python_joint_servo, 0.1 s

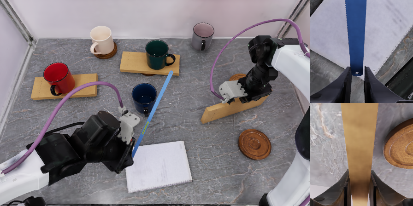R joints -1 112 89 -66 1 -109, 382 -344 84, 0 -2 -100, 95 33 -1, 16. L joints -47 68 41 -28 10 -14, 161 74 98, 27 -54 -80, -64 -72 27, 12. Camera 1 -5 718, 49 0 -87, 0 -100 -1
right.servo_j([-0.014, 1.950, 1.550, -1.158, 0.022, -1.909])
right.gripper.move(0.016)
left.servo_j([-0.822, 1.187, 0.709, -0.483, 0.179, -0.242])
left.gripper.move(0.012)

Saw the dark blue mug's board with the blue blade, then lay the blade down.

right.servo_j([-0.014, 1.953, 1.513, -1.128, 0.038, -1.893])
right.gripper.move(0.000)
left.servo_j([-0.887, 1.314, 0.886, -0.697, 0.105, 0.145])
left.gripper.move(0.000)
